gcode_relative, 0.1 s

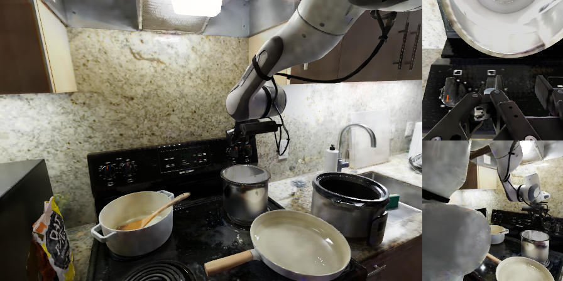R 711 -51 334, 46 -7 -89, 11 99 -2, 42. Camera 5 430 584, 86 -44 -25, -46 -89 -3

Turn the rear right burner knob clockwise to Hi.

G91 G1 X2.4 Y-7.4 Z5.4 A-0.3 B-2.3 C0.1 S42.2
